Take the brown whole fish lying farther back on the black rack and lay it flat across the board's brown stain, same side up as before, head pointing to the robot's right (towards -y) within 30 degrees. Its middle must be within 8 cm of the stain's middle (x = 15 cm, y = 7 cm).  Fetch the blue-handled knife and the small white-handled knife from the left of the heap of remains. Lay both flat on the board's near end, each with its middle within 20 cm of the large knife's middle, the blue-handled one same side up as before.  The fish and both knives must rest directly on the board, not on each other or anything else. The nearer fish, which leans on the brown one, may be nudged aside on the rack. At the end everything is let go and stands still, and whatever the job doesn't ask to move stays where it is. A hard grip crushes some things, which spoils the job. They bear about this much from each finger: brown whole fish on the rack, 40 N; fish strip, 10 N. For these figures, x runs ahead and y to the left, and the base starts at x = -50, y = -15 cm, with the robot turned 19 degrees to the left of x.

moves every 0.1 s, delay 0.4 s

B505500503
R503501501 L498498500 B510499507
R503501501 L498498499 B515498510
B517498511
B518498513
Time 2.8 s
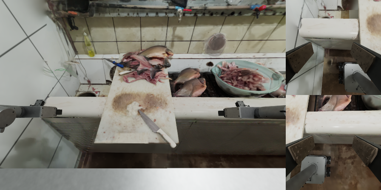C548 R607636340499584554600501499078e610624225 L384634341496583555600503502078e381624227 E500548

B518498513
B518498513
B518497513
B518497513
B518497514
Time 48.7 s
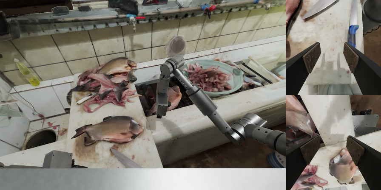C548 R522653349500600500494500400054e587615300 L432664282544589513529500404046e356593192 E500548

L474499572502492500500
L474498573502493500500
L474498573502493500500
L474498572502492500500
L474497572502492500500
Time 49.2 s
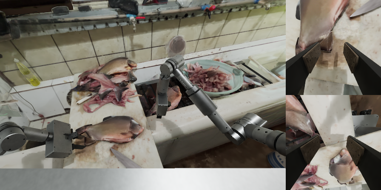C548 R522653349500600500494500400054e587615300 L418665319540589522543503410046e353611220 E500548

L475497572502492500500
L474498572502492500500
L475498571501492500500
L475497570501492500500
L480496559502493500500
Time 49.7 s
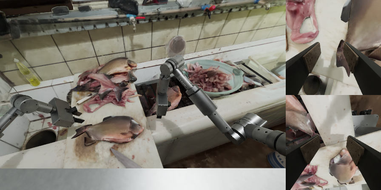C548 R522653349500600500494500400054e587615300 L404666356536589529556505417046e352617248 E500548

L484497548502495501500
L489498531501497501500
L494498519500498500500
L497499509
L499499503
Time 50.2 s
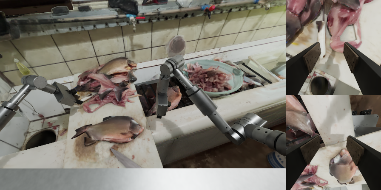C548 R522653349500600500494500400054e587615300 L392666388531588535566506425046e353616271 E500548

hold
hold
hold
L495508497
L489516494501499500500
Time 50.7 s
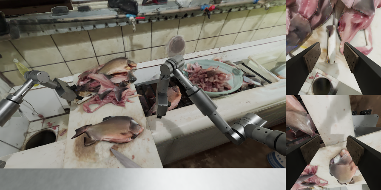C548 R522653349500600500494500400054e587615300 L390666393530588536568507427046e353615276 E500548

L487523493
L487528493
L493525496
L498521499
L500511500500499500469
L501503499500499500469
L500501499500500500487
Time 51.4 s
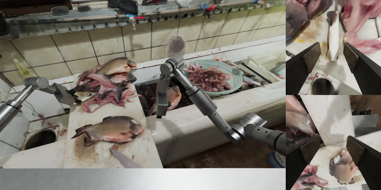C548 R522653349500600500495500400054e587615300 L385676391530588537568507427046e353616272 E500548

L500500500500500500489
L500500500500500500489
L500500500500500500489
hold
hold
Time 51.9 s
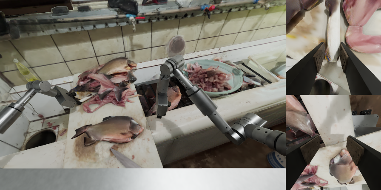C548 R522653349500600500494500400054e587615300 L385679390530588537569507428027e354617271 E500548

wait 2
L493499493
L486498487
L479499480
L474498476
L470498472
L468498471
L473483475
L480468480
L504470474
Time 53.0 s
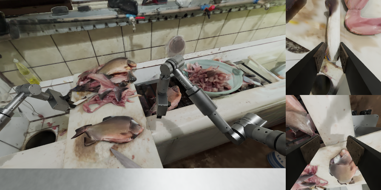C548 R522653349500600500494500400054e587615300 L376678382530588538569508428027e350616263 E500548

L527476468
L545490457
L553497451
L549502450499511500490
L545502454499522500490
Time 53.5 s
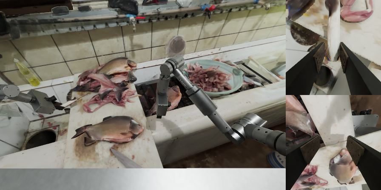C548 R522653349500600500494500400054e587615300 L372665366530588538569507428027e345614248 E500548

L541502455499527500490
L540501455500530500490
L540501453500531500490
L540501452499531500490
L540501453499531500490
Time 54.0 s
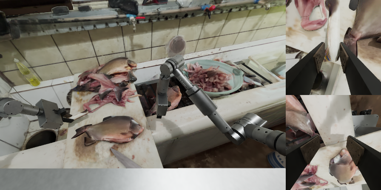C548 R522653349500600500494500400054e587615300 L397664342539588528547507412027e348614235 E500548

L540501453499531500490
L540501454499531500490
L540501455500531499490
L531505465500525499490
L521509475500519500490
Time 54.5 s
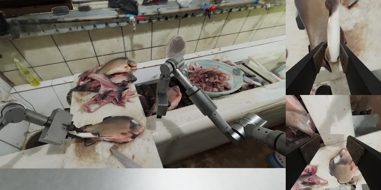C548 R522653349500600500494500400054e587615300 L418665317547588501490506401027e344611235 E500548

L512518487500510500490
L507526494
L503526497
L501523498
L500513500500500500518
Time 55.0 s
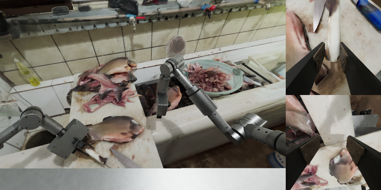C548 R522653349500600500494500400054e587615300 L433668301545587482452507412027e345612241 E500548

L500503500500500500518
L500500500500500500507
hold
hold
hold
